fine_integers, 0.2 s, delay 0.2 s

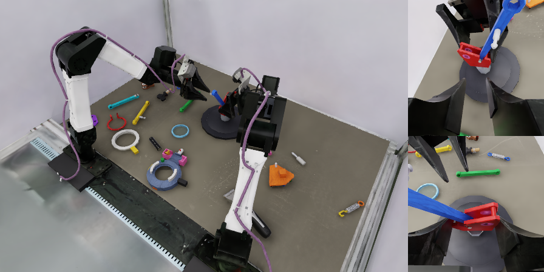R 459 17 100, 0 97 -26, 100 0 0, 70. L 424 91 139, 37 -90 -23, -90 -29 -34, 35. Camera -230 -399 776, 54 42 -73, 60 -80 -1
45860,1661,9967,-14027,-13944,-10742,6995,42362,9071,13886,15472,-14806,15463,3504

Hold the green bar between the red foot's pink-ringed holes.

45840,1647,9967,-14015,-13951,-10748,2900,43449,11984,11694,20113,-11895,14093,3534
